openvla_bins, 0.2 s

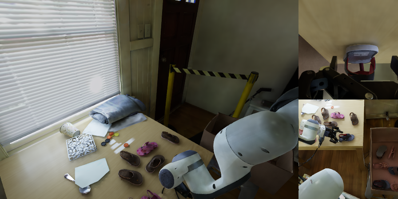R 236 364 832, 50 20 84, -76 -36 54, 88. Camera 754, 3 -85 -52

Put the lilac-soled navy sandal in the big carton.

128 128 128 128 128 128 255
